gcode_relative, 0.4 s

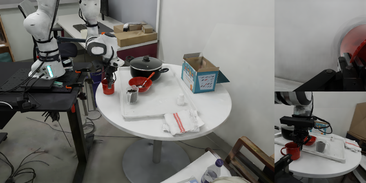R 363 -33 62, -7 -3 -100, -37 93 0, 5. Camera 570 -1215 767, -2 85 -53, 100 3 1

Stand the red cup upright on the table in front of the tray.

G91 G1 X0.4 Y0.0 Z-0.7 A-0.1 B0.0 C0.1 S3.9
